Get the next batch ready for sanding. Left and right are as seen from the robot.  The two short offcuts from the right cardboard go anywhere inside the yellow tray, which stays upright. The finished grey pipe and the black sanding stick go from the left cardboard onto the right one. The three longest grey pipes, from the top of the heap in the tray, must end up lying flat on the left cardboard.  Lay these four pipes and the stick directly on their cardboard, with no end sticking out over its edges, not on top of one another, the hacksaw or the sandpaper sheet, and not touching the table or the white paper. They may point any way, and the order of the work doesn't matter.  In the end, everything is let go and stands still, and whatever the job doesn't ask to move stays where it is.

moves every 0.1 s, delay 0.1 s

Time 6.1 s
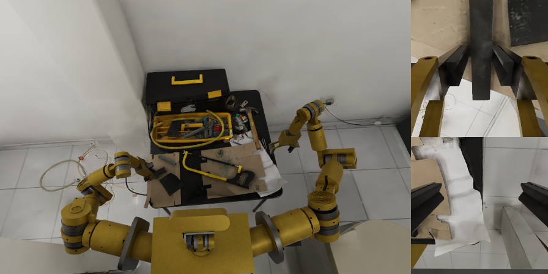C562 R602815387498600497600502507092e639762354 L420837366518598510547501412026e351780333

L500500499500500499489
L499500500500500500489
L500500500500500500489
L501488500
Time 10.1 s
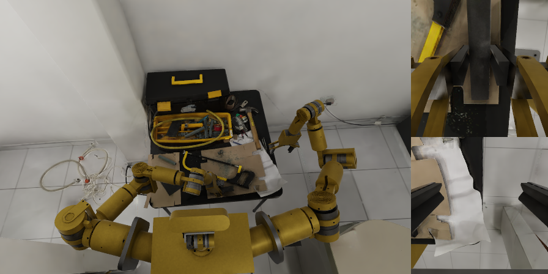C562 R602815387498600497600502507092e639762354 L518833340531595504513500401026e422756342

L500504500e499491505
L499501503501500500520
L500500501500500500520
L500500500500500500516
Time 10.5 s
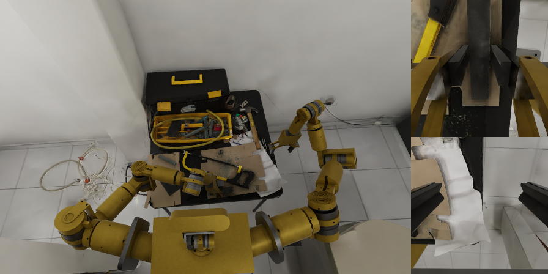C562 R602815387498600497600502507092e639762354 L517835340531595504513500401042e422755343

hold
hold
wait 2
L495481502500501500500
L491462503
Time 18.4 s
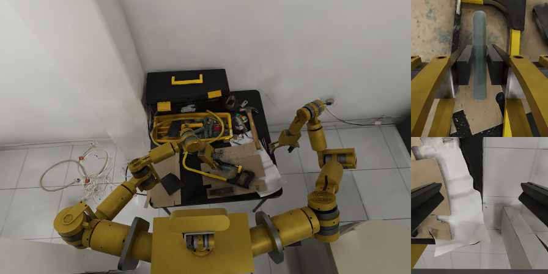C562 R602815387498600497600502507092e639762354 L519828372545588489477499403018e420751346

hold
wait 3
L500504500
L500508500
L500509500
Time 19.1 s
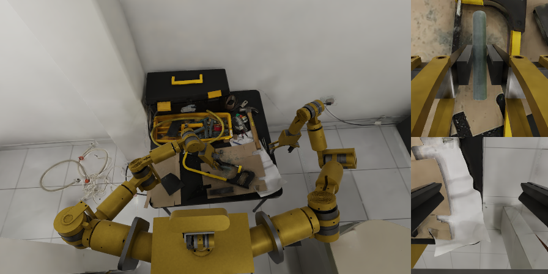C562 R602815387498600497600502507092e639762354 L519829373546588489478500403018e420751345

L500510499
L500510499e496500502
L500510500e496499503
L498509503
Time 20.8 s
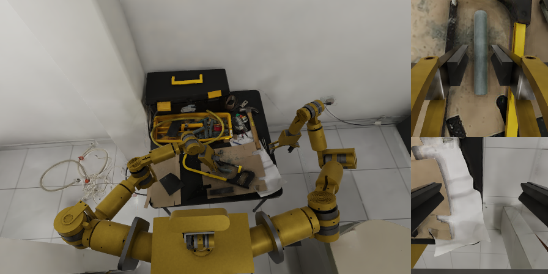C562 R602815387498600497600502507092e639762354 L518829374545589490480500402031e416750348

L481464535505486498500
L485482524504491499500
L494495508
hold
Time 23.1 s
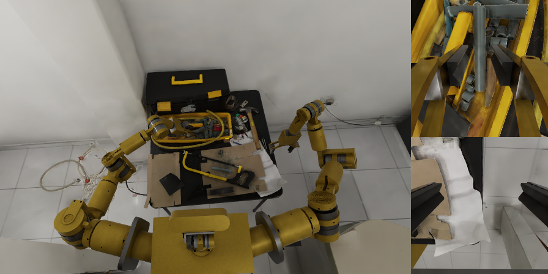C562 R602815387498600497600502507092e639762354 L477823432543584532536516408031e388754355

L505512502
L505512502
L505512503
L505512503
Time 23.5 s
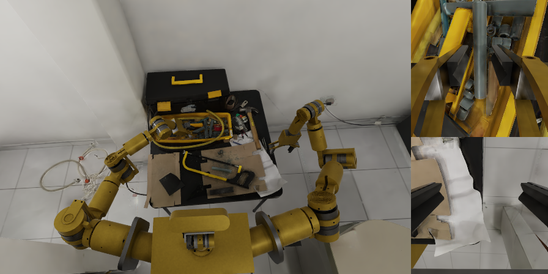C562 R602815387498600497600502507092e639762354 L479827433543584531535516408031e391755354

L500500500
L500500500
L501502503
L501502500
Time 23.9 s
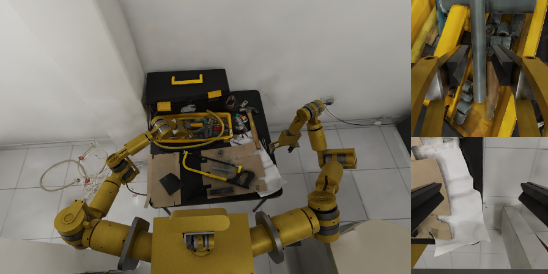C562 R602815387498600497600502507092e639762354 L478829433543585531536516408031e392755354

hold
hold
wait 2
L500501500500500500496
L500502500
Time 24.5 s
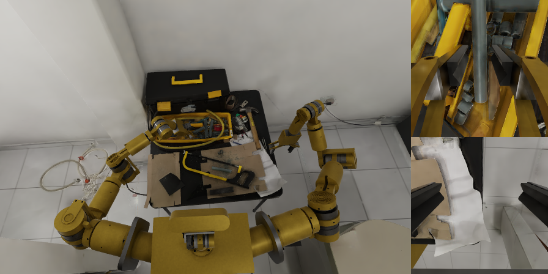C562 R602815387498600497600502507092e639762354 L479829433543585531535516408030e392755354

L500502500
L500502500501499500500
L501502500
L501503499
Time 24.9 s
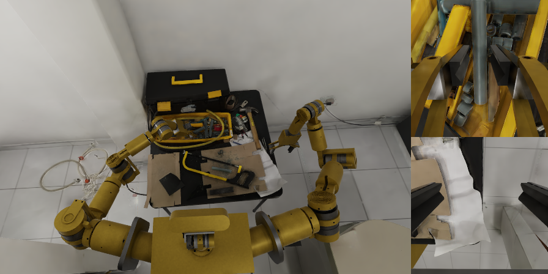C562 R602815387498600497600502507092e639762354 L480829433543584532536517408028e392756354

L501503500
L500503501
L500502501
hold
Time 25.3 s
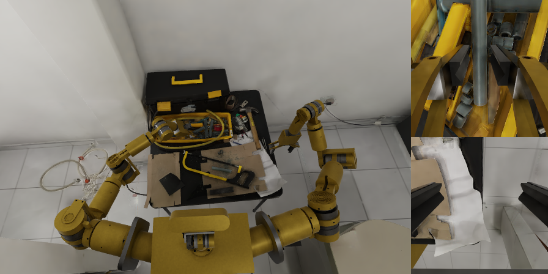C562 R602815387498600497600502507092e639762354 L479830434543584532536517408028e392756354

hold
hold
hold
L500500500500500500481
L500500500500500500481
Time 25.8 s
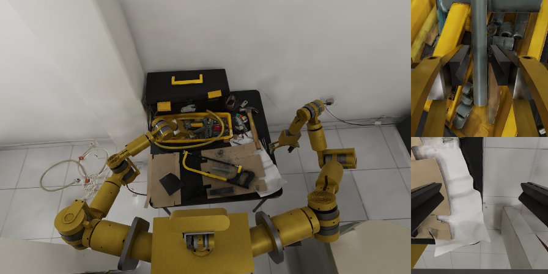C562 R602815387498600497600502507092e639762354 L480830434543584532536517408020e392756354

L500500500500500500489
L500500500500500500491
L500500500500500500491
L500500500500500500491
L495480496
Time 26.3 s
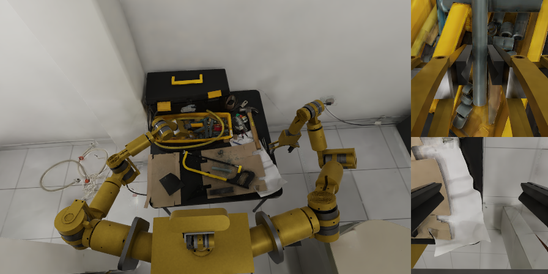C562 R602815387498600497600502507092e639762354 L480830434543584533536517408019e391755354

L491459493
L482455489499503502490
L475461483497505504490
L471465480497506505490
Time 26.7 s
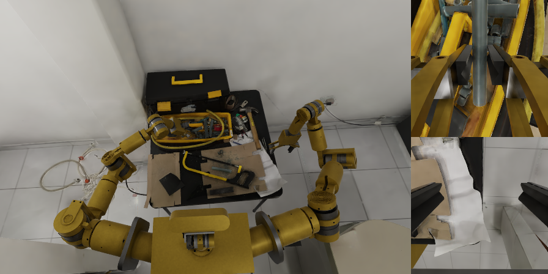C562 R602815387498600497600502507092e639762354 L473816426541587527532515406019e386750356

L469466478497506506490
L468467478496506506490
L468467478496506506490
L482480489498503503490
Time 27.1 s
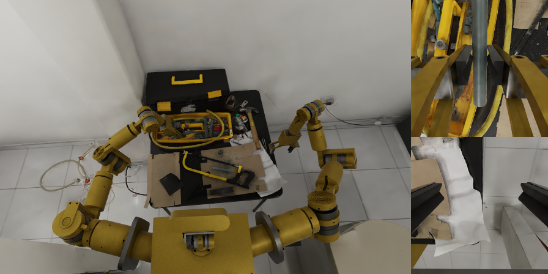C562 R602815387498600497600502507092e639762354 L460804415534592517521510403019e380743359

L496492500
hold
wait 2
L485516487498503503490e492511498
L452548457493510510490e476533491
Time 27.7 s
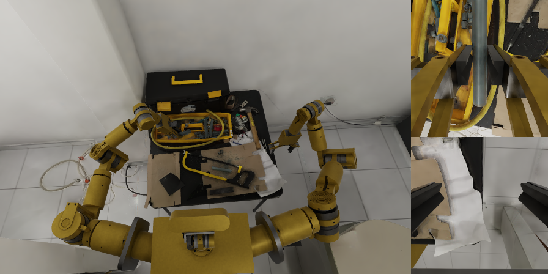C562 R602815387498600497600502507092e639762354 L457803412533593516518510402019e376744358

L425569435490515514490e464548484
L436555445491511511490e468540484
L469526475495504505490e485518491
L493506495
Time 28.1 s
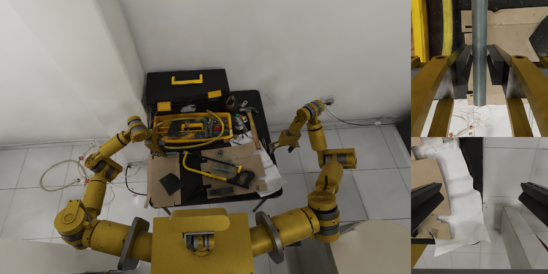C562 R602815387498600497600502507092e639762354 L435824392520598500502499400019e367755354

hold
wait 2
L501505500
L501511500
L501514500
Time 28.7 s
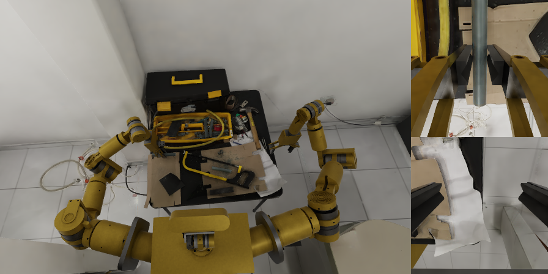C562 R602815387498600497600502507092e639762354 L435825392521598500502500400019e367757353

L501514499
L501514499
L500514500
L500514500
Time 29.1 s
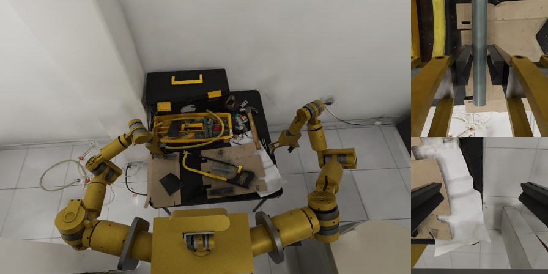C562 R602815387498600497600502507092e639762354 L436831392521598500502500400019e367759352

L501513500
L501510499
L500508499
L500505499
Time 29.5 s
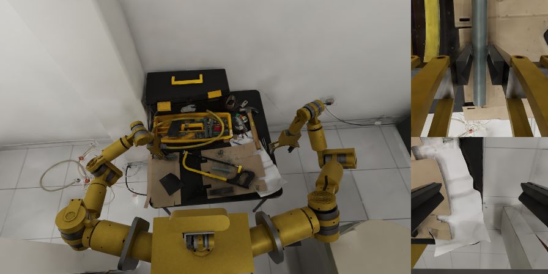C562 R602815387498600497600502507092e639762354 L436835393521598500502500400019e367761351

L500503499
L499502500500500500521
L499501500500500500521
L500500500500500500517
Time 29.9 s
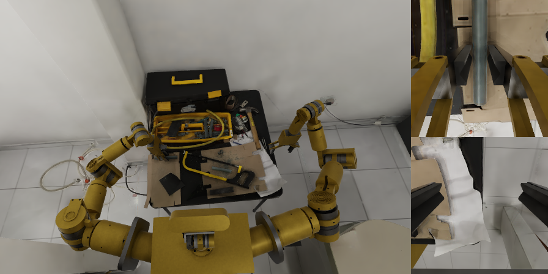C562 R602815387498600497600502507092e639762354 L436836392521598500502500400035e367762351

hold
hold
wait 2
L498479500
L495457500
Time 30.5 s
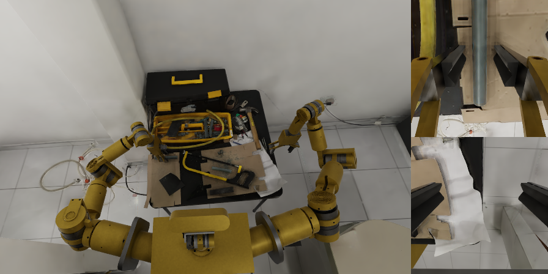C562 R602815387498600497600502507092e639762354 L435834391520598499502499400038e366760351

L482455502501500500511
L468461502501500500511
L459467501501499499518
L458468501501499499512
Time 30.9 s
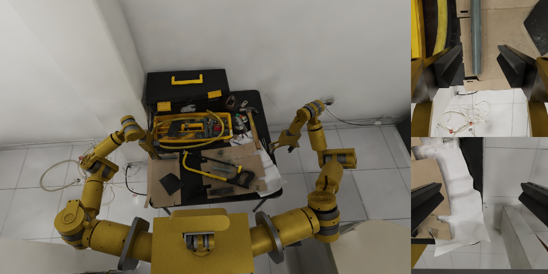C562 R602815387498600497600502507092e639762354 L425817391521598500502499400051e359754353

L456469500500500500518
L457469500501500500513
L456470501501499500519
L456470500500499500513
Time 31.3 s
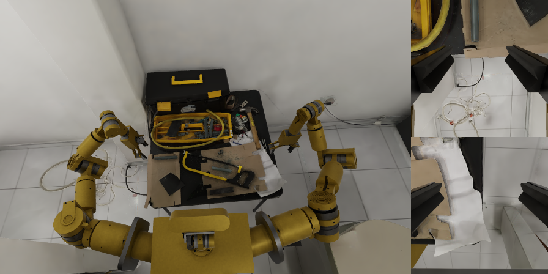C562 R602815387498600497600502507092e639762354 L407805389520598500501499400072e348748350

L457469500500499500519
L457469500501499500513
L474481501501499499508
L492493502
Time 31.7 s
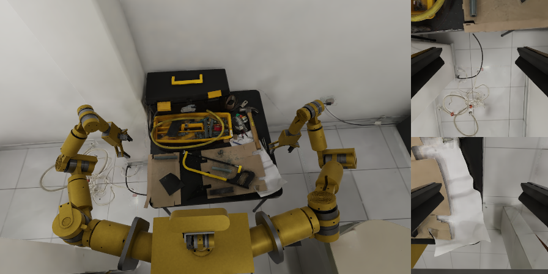C562 R602815387498600497600502507092e639762354 L391793388521598500502500400089e340743348

hold
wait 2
R495501503500502501500e496500502
R481503510499507503500e487502506
R462505518498513505500e474503511
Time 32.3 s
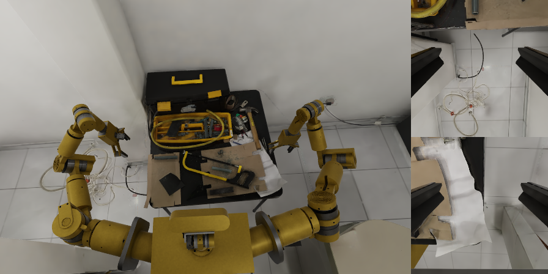C562 R599816388496600496600504502092e635763355 L391793388521598500502500400089e339743348

R444507524498518507500e461504515
R430509527497521507500e450502517
R421509525495522506500e442498518
R414508523494523503500e433492517
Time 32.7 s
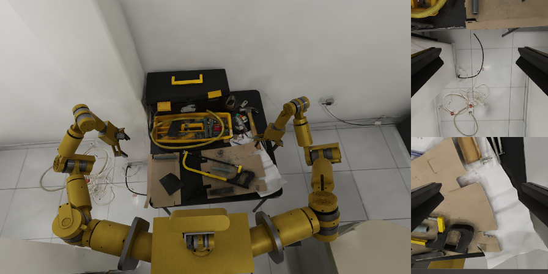C562 R573820399487599494594511469092e617763360 L391793388521598500502500400089e339743348

R414508517495522500500e430486514
R414506510497520498500e429482509
R421504504498518495500e431477504
R431502500500515493500e435474500
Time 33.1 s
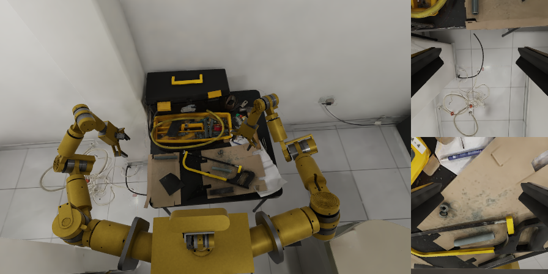C562 R540824404489599493578504438092e591757363 L391793388521598500502500400089e339743348

R442500497502512492500e442474495
R455498496503509493500e452477493
R468497496503506494500e465482493
R481498497502503496500e479489495
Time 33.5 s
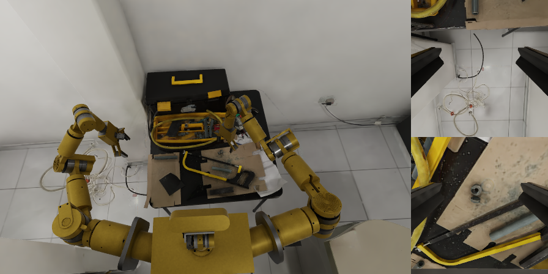C562 R522825402499600498568499426092e572749361 L391793388521598500502500400089e339743348

R491498498e493496498
R497499500
hold
hold
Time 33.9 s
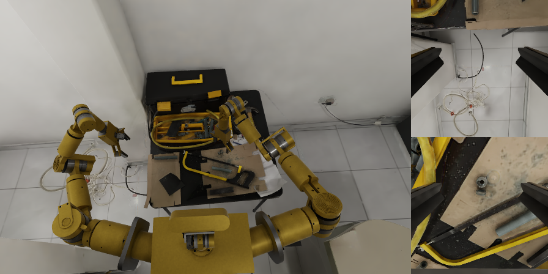C562 R520824402501600499568499426092e567746360 L391793388521598500502500400089e339743348

hold
hold
R500505499500500500473
R500510498500500500473
R501512498500500500460
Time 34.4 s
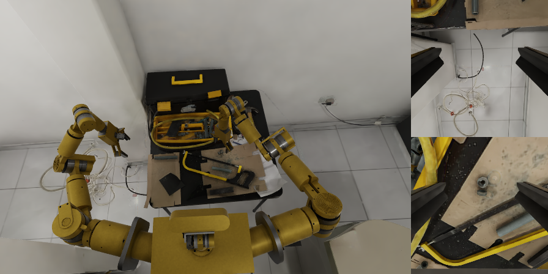C562 R519826402500600499568499426066e568747359 L391793388521598500502500400089e339743348

R501512499500500500471
R501512499500500500480
R500512499500500500494
R500512499
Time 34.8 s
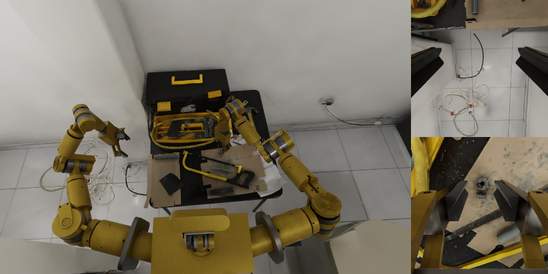C562 R519830402500600499568499427035e568750359 L391793388521598500502500400089e339743348

R501512499
R501512499
R500512499
R500509500
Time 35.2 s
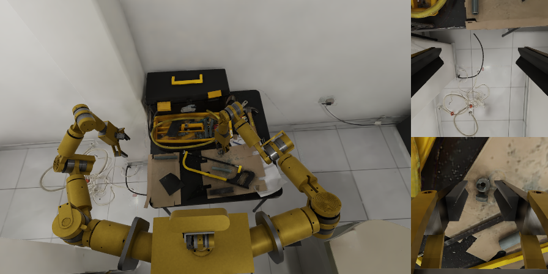C562 R519835401500600499568500426035e569753358 L391793388521598500502500400089e339743348

R500506500
R500503500500500500472
R500501499500500500472
R500500500500500500483
